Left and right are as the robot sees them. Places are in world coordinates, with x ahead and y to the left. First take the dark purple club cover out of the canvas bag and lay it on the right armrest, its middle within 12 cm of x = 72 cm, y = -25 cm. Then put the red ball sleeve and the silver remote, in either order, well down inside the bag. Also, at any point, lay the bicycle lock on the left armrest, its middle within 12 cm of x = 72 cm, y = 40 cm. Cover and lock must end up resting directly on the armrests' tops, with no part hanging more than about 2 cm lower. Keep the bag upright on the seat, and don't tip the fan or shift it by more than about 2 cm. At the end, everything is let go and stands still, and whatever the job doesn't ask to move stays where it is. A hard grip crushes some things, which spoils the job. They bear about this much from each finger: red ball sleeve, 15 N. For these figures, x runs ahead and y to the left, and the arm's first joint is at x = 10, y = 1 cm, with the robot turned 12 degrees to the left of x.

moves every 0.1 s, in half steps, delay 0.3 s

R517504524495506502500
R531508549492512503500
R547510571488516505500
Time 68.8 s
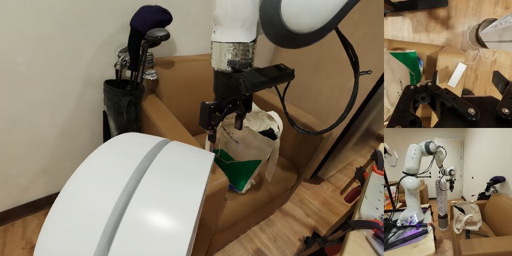C537 R532581339510599488420501439088e627457325

R542506559488512505500
R547504559487512507500
R550500556487514509500
R555500563486516511500
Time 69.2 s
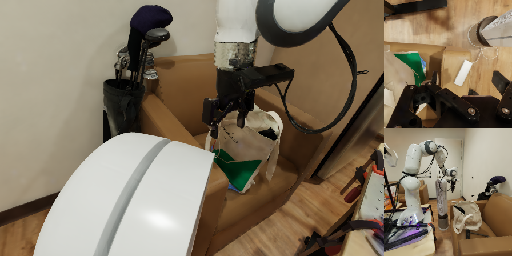C537 R535583346510598485417500444088e628456327

R547496548489512508500
R550498552489512508468
R549500554488514510468
R555502561486516511471
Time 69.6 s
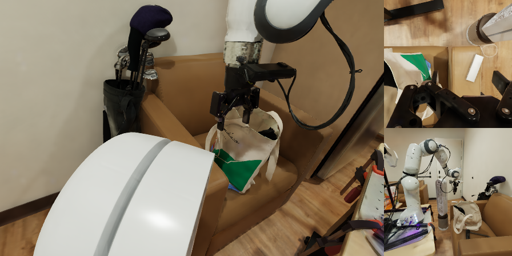C537 R541585356506597478413495451088e630456331

R545500549488512510482
R547500553488512510491
R547500555488514510500
R554504563486516511500
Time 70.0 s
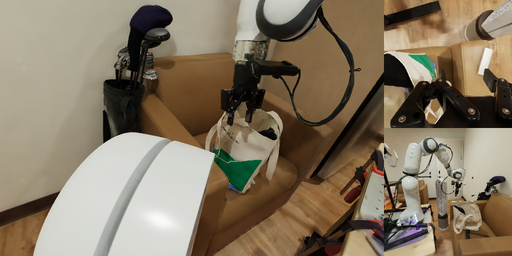C537 R548586365502596473409490459060e633456334

R543502548489512508500
R545504549489514508500
R544508551487514509500
R547512557484516510500
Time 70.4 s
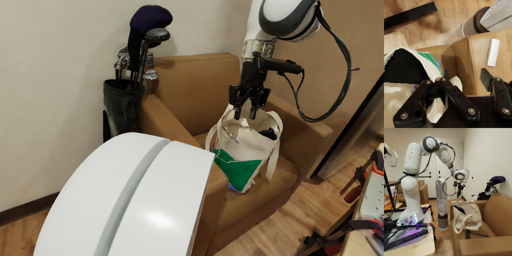C537 R555588374496595468407485467056e635456338

R554516567482516509500
R557516569482518509500
R547514562482516509500
R543512562481516511500
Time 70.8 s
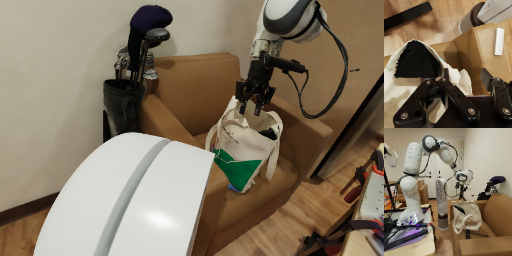C537 R561589384490593464405481476056e637456342

R538512566481516511500
R536512567481516511500
R536514567481516511500
R531514563481514511500
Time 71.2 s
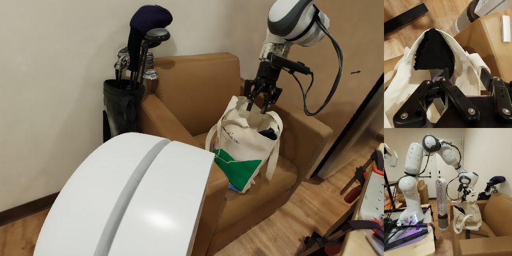C537 R570592394483590460404476487056e639458347

R524512555484512510500
R516508544487510509500
R512506535487508509500
R506502528489506508500
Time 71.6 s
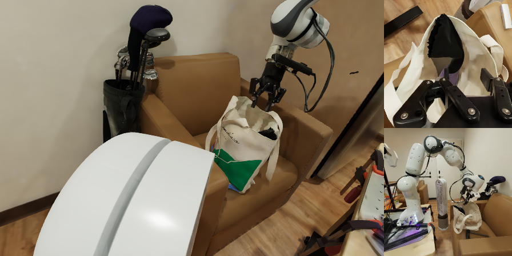C537 R578595404477587456404473498056e640461354

R505502525489504508500
R504500522491504509500
R504498520491502509500
R504498518492502507500
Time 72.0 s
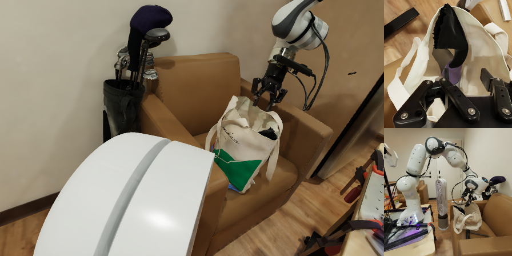C537 R581597409473585454404471504056e641464358

R504498518492502507500
R503498517492502507500
R501496512494502508500
R498494508495500506500
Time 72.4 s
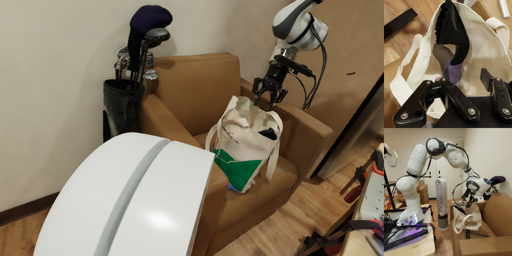C537 R582598412471583453405470506056e641465360

R496494504495500506500
R495492502495500506500
R495492502495500506500
R496492503495498506500
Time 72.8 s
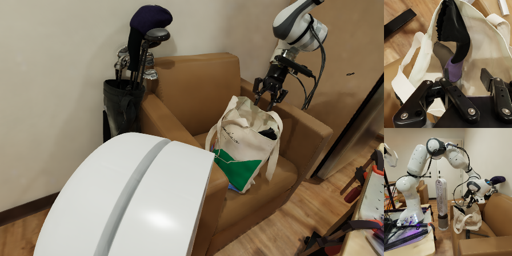C537 R583599413470583453405470508056e641466361

R498494504496498504500
R500496504
hold
hold
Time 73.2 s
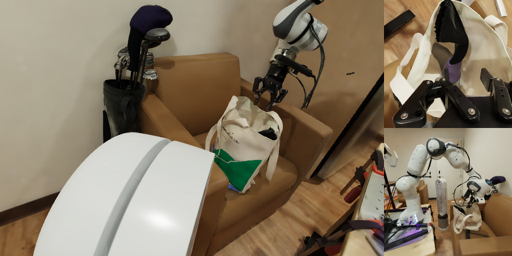C537 R583598413469582452405468508056e641466362

hold
hold
hold
hold
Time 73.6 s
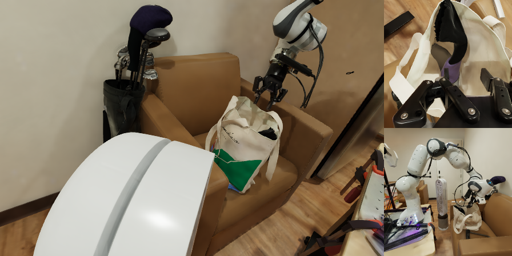C537 R583598414468581451406467508056e641467363

R487522480
R476544463
R471554454
R468570448
R469578446
R475566456506500496500
R477566457506500496500
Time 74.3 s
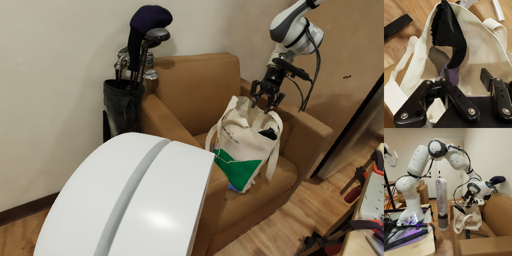C537 R579602409468579448406467508056e639469363

R478566460508500497500
R478568460507502499500
R480566459507502499500
R488550470505502498500
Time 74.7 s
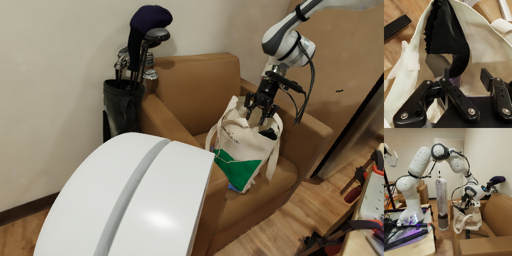C537 R575611402468579448406468508056e635472364

R492544476506500496500
R492536480508500497500
R490534484508502497500
R492530485507502499500
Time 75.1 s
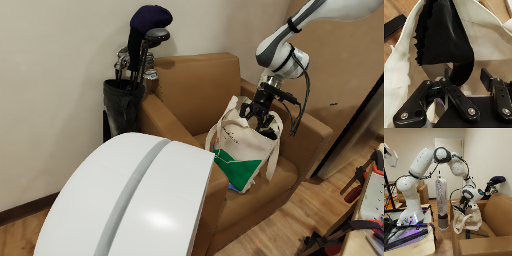C537 R571620396468579448406467508056e632476366

R496528487507502499500
R496526489507500499500
R498524490508500497500
R498524490508500497500
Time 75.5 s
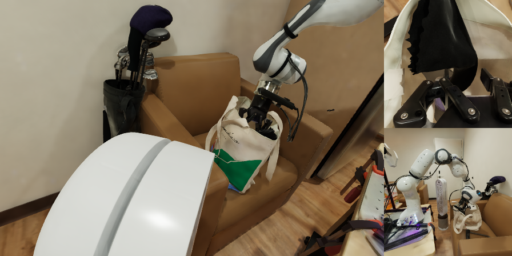C537 R569623394468579448406467508056e631478366

R496524491508502497500
R497520492508502497500
R498516495505502498500
R501512498505500498500
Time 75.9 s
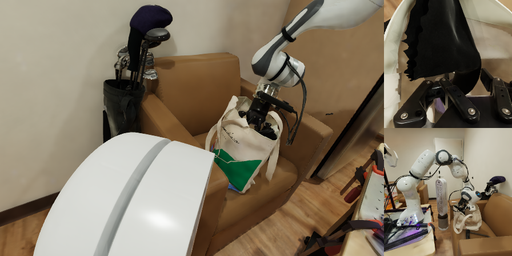C537 R569626392468579448406467508056e630479367

R502508501507500499500
R502508501507500499500
R501506503507502499500
R503506499505502498500
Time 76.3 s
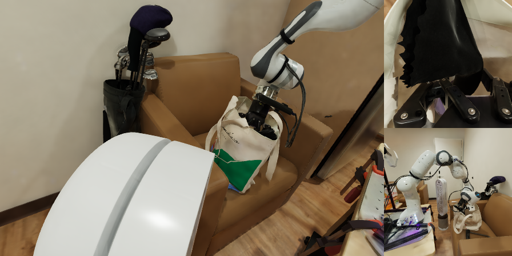C537 R568627391468579448406467508056e629480367

R504504496
R504502496
R503500495
R501496498
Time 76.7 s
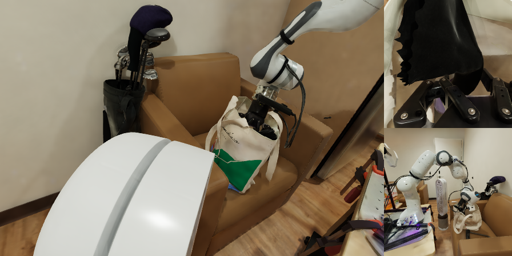C537 R568628392468580450406467508056e629480367

R501496498
R502494501
R502494501
R502494501
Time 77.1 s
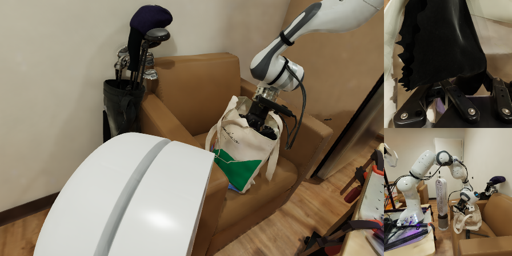C537 R568629392469581450406468507056e629480367

R502494501
R502494501
R503496499
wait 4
R499500502500500500460
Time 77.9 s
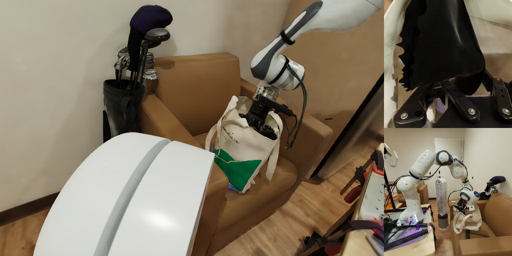C537 R568628392469581450406468507056e629479366

R499500502500500500460
R499500502500500500463
R499500502500500500473
R500502500500500500480
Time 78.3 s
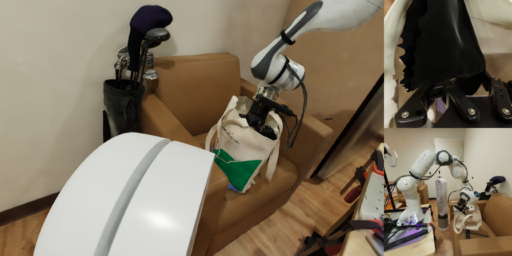C537 R568628391469581450406468507047e629479366

R500502500500500500483
R500502500500500500484
R500502500500500500485
hold
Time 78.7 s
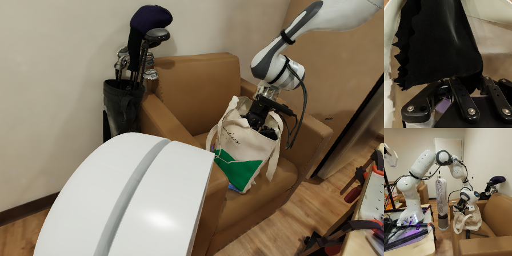C537 R568628392468581450406468507031e629479366

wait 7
R504486502497496501490
R504468504496492503490
R506452505495488502490
R511438505494486504490
R513428506492484503490
R513426504492484503490
R516426504495484502490
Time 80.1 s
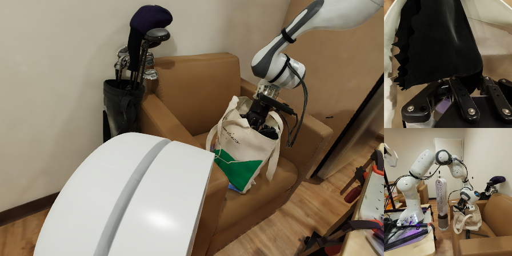C537 R569626392469581450406467506030e630478366

R519428503495484502490
R520430501496486500490
R523430498496486500490
R528432498497486501490
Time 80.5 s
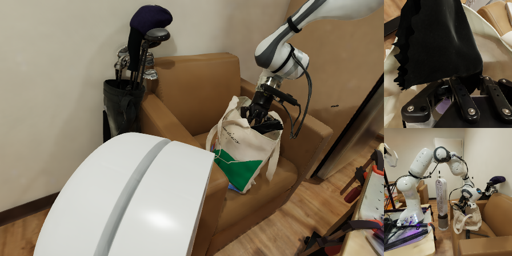C537 R570617393470579447406465501030e632474364

R531432496498486499490
R535430493498486499490
R538428492498486499490
R540424491501486498490
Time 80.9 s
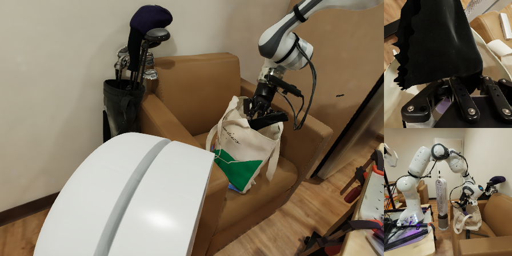C537 R571609394471578445407464497030e635470362

R545422491503486499490
R551412492505486498490
R558404491507484499490
R569392492513484500490
